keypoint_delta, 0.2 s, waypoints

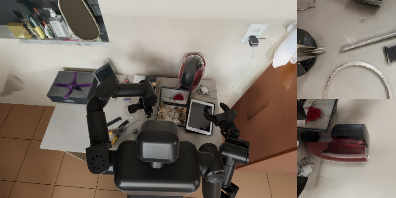R 356 947 481, -25 27 93, 96 -1 26, 94. L -33 1161 508, 0 100 0, -30 0 95, 17. Camera 1174, -2 88 48, 100 2 0

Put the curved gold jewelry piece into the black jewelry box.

L500503498506499484496499516
